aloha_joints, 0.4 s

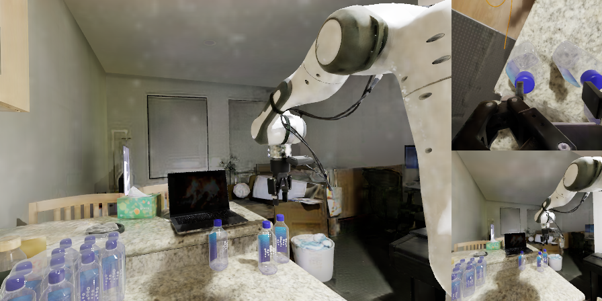R joints -7 10 -27 -110 6 120 -38, 502 -328 242, 2 -1 -100, -3 100 -1, 66. Camera 41 409 439, 71 -70 1, -70 -71 -3
[-0.129, 0.169, -0.476, -1.923, 0.103, 2.100, -0.665, 0.75]

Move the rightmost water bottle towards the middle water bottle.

[-0.166, 0.265, -0.474, -1.813, 0.158, 2.056, -0.713, 0.75]
